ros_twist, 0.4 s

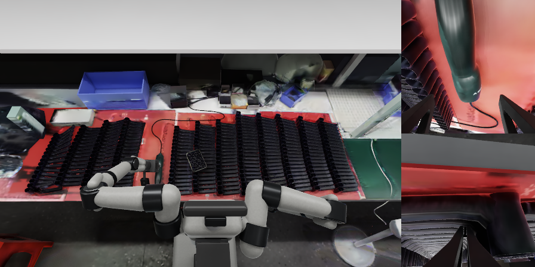R 233 -239 36, 52 15 -84, -17 98 7, 4. L 339 320 100, 31 -20 -93, 7 98 -19, 67. Camera -124 41 1289, 50 1 -86, 2 -100 1

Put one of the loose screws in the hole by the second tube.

right_twist: {linear: {x: 0.001, y: 0.000, z: -0.001}, angular: {x: 0.00, y: 0.00, z: 0.00}}
right_gripper: {position: 0.001}
left_twist: {linear: {x: 0.000, y: 0.000, z: 0.000}, angular: {x: 0.00, y: 0.00, z: 0.00}}
left_gripper: {position: 0.068}
